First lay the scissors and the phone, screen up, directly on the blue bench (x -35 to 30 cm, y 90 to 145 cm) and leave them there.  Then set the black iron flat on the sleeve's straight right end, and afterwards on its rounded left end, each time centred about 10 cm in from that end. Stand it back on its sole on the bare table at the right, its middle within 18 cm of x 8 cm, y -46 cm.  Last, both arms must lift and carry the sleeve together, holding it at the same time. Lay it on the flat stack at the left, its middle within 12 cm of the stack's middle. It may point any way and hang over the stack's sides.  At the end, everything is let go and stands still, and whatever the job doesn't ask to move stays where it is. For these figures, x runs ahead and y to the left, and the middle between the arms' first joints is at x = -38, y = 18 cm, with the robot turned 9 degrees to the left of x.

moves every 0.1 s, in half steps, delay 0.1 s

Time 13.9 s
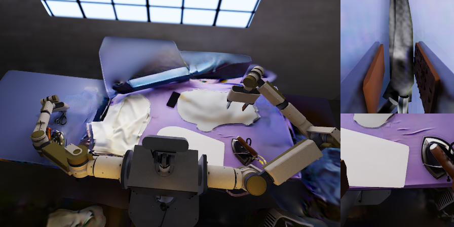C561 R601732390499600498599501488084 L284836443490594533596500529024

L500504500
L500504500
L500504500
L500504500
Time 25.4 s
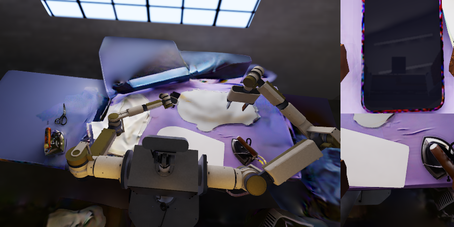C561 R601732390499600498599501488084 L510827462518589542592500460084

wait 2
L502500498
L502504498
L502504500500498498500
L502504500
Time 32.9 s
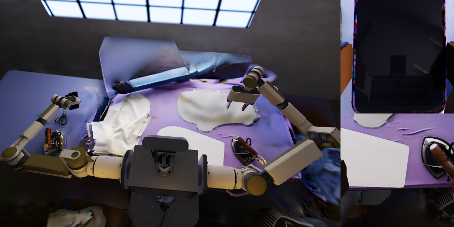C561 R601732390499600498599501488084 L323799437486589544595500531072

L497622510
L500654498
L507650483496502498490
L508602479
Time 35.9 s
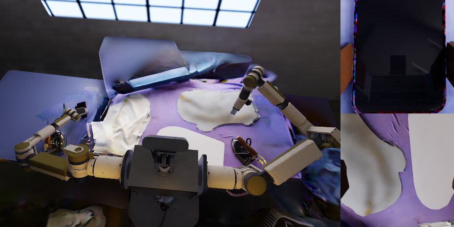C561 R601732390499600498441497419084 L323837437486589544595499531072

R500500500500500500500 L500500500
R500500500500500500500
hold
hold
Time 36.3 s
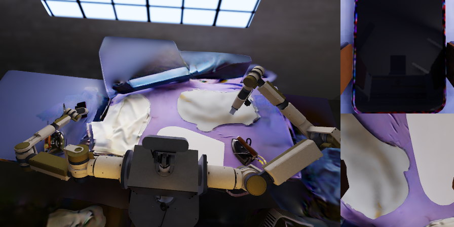C561 R601732390499600498440497420084 L323837437486589544595499531072

hold
L500496500
hold
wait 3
L500500500500500500514
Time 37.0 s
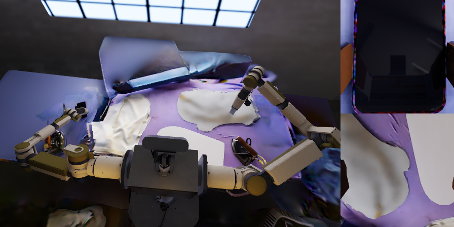C561 R601732390499600498440497420084 L323837437486589544595500531072

L500500500500500500513
L500474500500500500507
L502450500
L530432497498500500500
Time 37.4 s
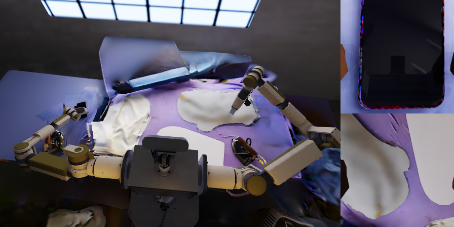C561 R601732390499600498440497420084 L323832437486589543595500531086

L558422495496502498500
L578426495496504498500
L588434492494504499500
L594438494494504499500
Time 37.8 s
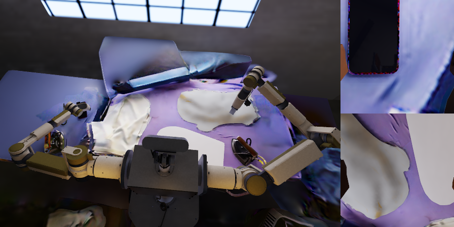C561 R601732390499600498440497420084 L338817434487591539595501530086

L594438494496504498500
L596438494496506496500
L594438494494506499500
L594436494494504499500
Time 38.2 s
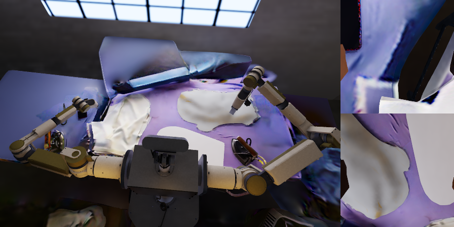C561 R601732390499600498440497420084 L357804432489593534596502528086

L596438494494504497500
L596438494494506499500
L596436494494506499500
L596438494494504499500
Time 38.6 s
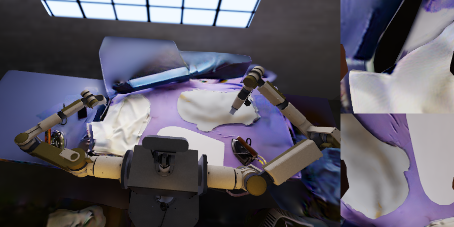C561 R601732390499600498440497420084 L378790430491595529597502525086

L596438494494504499500
L584446495496506498500
L570454496498504498500
L538474499
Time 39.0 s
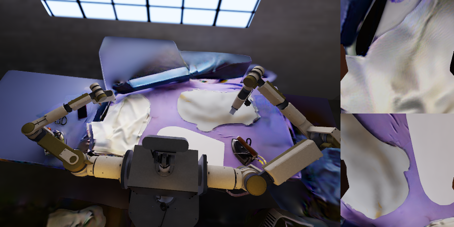C561 R601732390499600498440497420084 L395779428493597525597502523086

L512494501
hold
hold
R510516497498502498500
R537560489489510491500
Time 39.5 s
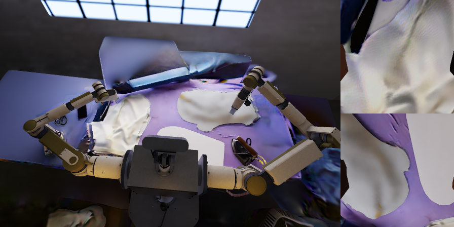C561 R601733390499600497440497420084 L397778428493596525597501522086

R572614474479518484500
R596654450472522478500
R612674420468526473500
R615670396465524467500
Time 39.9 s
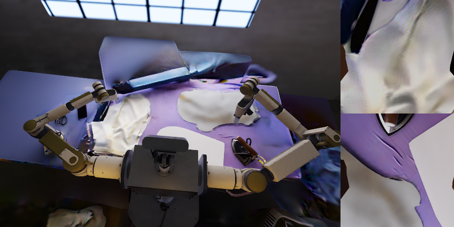C561 R621763380513597478426495433084 L397778428493596525597501522086

R608652380465520467500
R592622378467516471500
R571586396474512476500
R543550434485506485500
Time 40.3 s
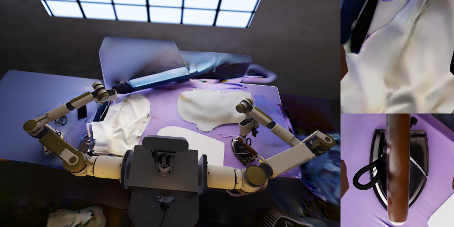C561 R642790356530584454417499444084 L397778428493596525597501522086

R516520473496502494500
R501504494
hold
hold
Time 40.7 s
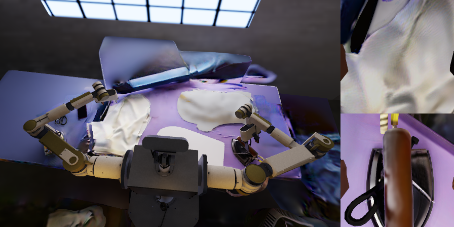C561 R644792353532582452417500444084 L397778428493596525597501522086

hold
R507532491
R522592474500498500500
R525600464
R514548475
R503508492
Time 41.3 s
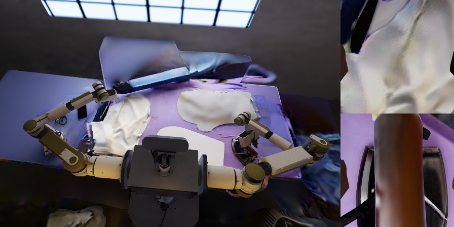C561 R647807348532582452417500444084 L397778428493596525597501522086

hold
hold
hold
R500500500498500500460
R500500500498500500460
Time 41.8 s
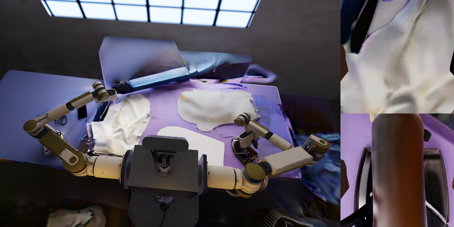C561 R648807348532582452417500444062 L397778428493596525597501522086

R500500500500498500460
R500500498500500500460
R500500500500500500462
R502500500500500500462
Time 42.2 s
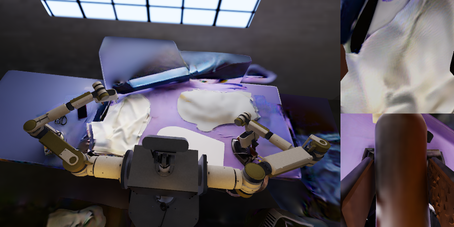C561 R648807348532582452417500444039 L397778428493596525597501522086

R500500500500500500462
hold
hold
R496476500
R494452501
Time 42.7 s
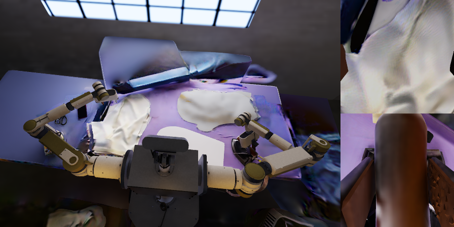C561 R647806348532582452417500444039 L397778428493596525597501522086

R468442505
R444440505
R434444506
R428450506
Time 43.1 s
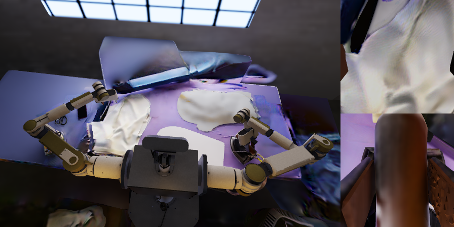C561 R637793348532582452416501445039 L397778428493596525597501522086

R432454508
R438458505
R466478505
R492494505
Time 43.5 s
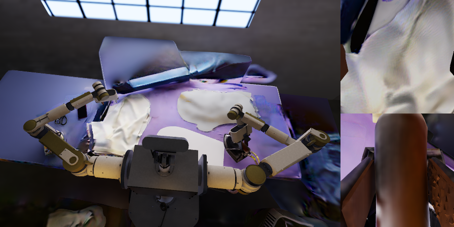C561 R624786349532582452417500444039 L397778428493596525597501522086

hold
hold
hold
R492504501500502500490
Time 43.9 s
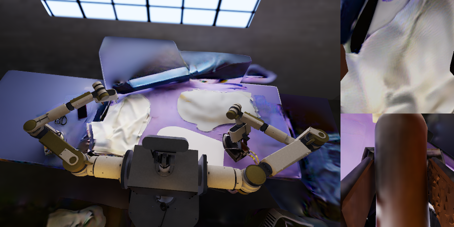C561 R625786349532582453417500444039 L397778428493596525597501522086

R462520507502510500490
R427538514502516502490
R399550515500520502490
R382554508500526502490
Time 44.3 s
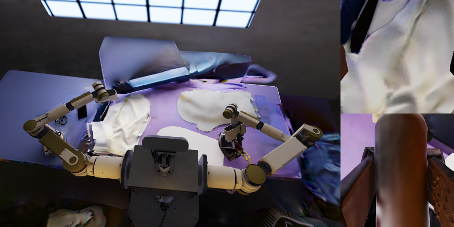C561 R611793352525583450410501456039 L397778428493596525597501522086

R376552501498526502490
R383546494496524500490
R403536490496520500490
R441520491498510500490
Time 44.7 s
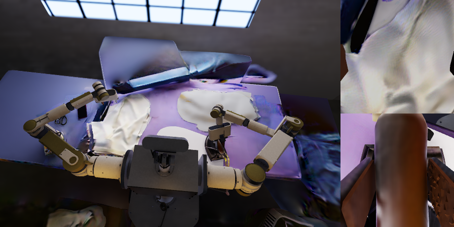C561 R587803352515582445403500475039 L397778428493596525597501522086

R478506496
R496500498
hold
hold
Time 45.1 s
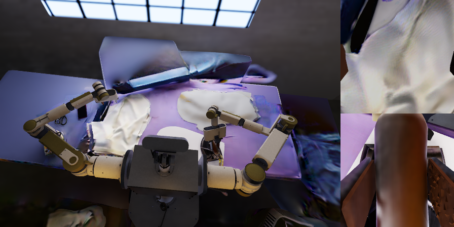C561 R583804351514582445403500475039 L397778428493596525597501522086

hold
R498504500
R498506500498502500490
R500506500
R500508500
R500508500
